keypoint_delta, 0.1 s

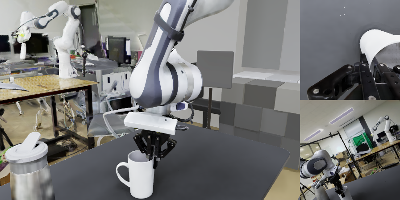R 9 372 675, -5 100 2, -95 -6 32, 6. Camera 483, 0 25 97, 100 0 0

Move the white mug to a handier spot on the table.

R500500500532502489468498511
